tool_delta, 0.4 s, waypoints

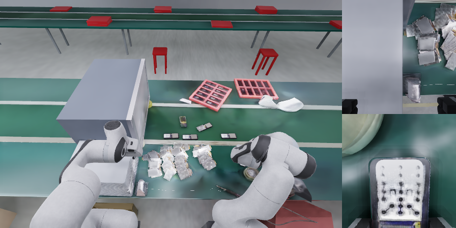R 558 1118 560, 5 99 12, -93 1 36, 49. L -250 830 421, 1 100 -3, 100 -1 -2, 78. Camera 1131, 0 74 67, 100 -1 0

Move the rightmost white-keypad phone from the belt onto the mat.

R499500494500499500515
